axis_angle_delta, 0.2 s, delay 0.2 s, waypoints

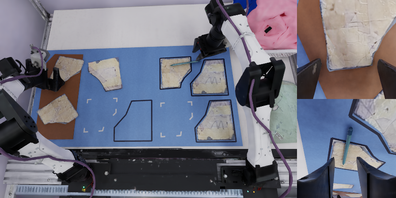R 477 -137 62, 6 11 -99, -95 -30 -9, 34. L 383 490 32, 66 -21 -72, -31 -95 0, 88. Camera 4 6 849, 33 7 -94, 3 -100 -7

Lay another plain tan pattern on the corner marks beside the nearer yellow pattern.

right position: -0.1 0.2 -2.4; rotation: 0.20 0.63 -0.75 9.4; gripper: 3.4
left position: 0.0 0.1 0.0; rotation: -0.60 0.11 -0.79 0.6; gripper: 8.9
